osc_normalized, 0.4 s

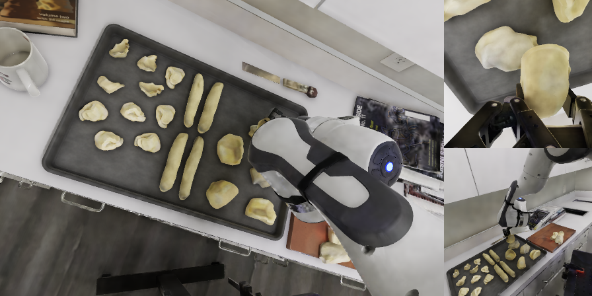R 632 -161 112, 43 -5 -90, 51 84 20, 45. Camera 449 200 724, 19 -32 -93, -7 -95 32

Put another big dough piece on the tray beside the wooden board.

[0.272, 0.159, -0.117, 0.018, -0.016, -0.016, 0.88]
